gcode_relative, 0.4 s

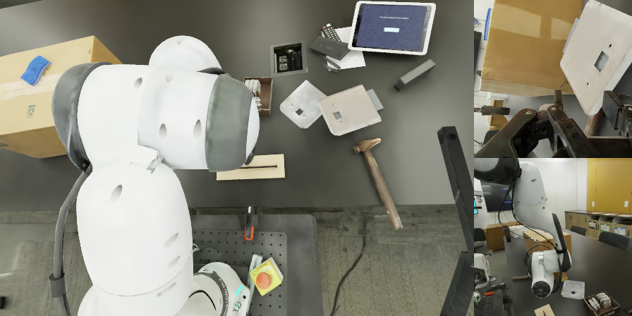R 486 197 166, 37 86 -34, 14 -41 -90, 47. Camera 147 -203 954, 28 20 -94, 3 -98 -20

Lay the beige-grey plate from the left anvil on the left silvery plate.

G91 G1 X6.1 Y-6.3 Z-8.0 A2.5 B4.6 C-6.4 S46.2
